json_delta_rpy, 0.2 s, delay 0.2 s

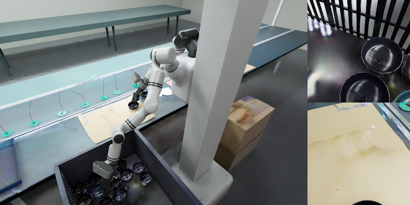R 264 281 36, 19 54 -82, 94 -34 0, 3. L -156 698 -106, -21 45 -87, 90 43 0, 4. Camera -635 742 790, 64 -47 -60, -59 -81 0

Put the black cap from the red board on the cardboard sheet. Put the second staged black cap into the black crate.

{"right": {"rotation": {"roll": -0.4, "pitch": 0.0, "yaw": -0.1}, "grip": 0.25}, "left": {"position": {"x": 0.7, "y": 0.1, "z": 0.2}, "rotation": {"roll": 0.5, "pitch": 0.0, "yaw": 0.1}, "grip": 0.26}}
